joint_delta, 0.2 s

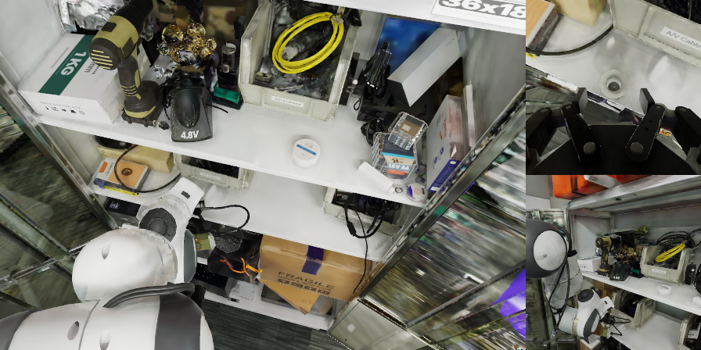R joints 15 50 0 -109 -2 195 -2, 706 205 43, 55 18 -82, 32 -95 1, 72. Camera 272 -87 946, 53 8 -84, 17 -99 1

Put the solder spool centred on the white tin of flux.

R504540497543507504505501
